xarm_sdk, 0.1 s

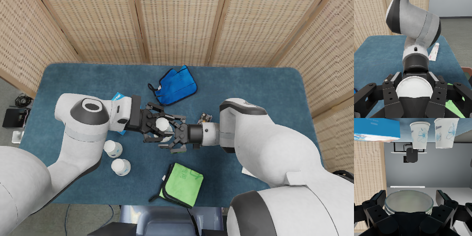R 453 61 173, -8 100 0, -100 -8 -1, 85. L 461 26 250, 6 -89 -46, -100 -7 0, 46. Camera 251 -3 873, 36 1 -93, 8 -100 2
right.set_servo_cartesian([452.7, 61.3, 173.1, -92.3, 89.7, 2.1])
right.set_gripper_position(847)
left.set_servo_cartesian([461.0, 26.1, 249.8, -179.6, -62.8, -86.5])
left.set_gripper_position(457)

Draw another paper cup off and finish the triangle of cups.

right.set_servo_cartesian([452.5, 61.4, 173.0, -88.7, 89.7, 5.6])
right.set_gripper_position(846)
left.set_servo_cartesian([457.8, 21.9, 251.8, -177.1, -62.6, -88.5])
left.set_gripper_position(460)
